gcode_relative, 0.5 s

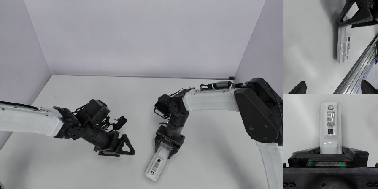R 241 -88 24, -31 28 -91, 46 88 11, 50. L 198 60 85, -3 -70 -71, -35 -66 66, 76. Camera -165 1 671, 76 0 -66, 1 -100 2

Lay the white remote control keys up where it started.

T1 G91 G1 X3.3 Y1.5 Z15.1 A14.5 B-7.0 C-0.3 S39.1
T2 G91 G1 X13.9 Y16.4 Z19.6 A-16.0 B11.7 C-4.0 S76.4
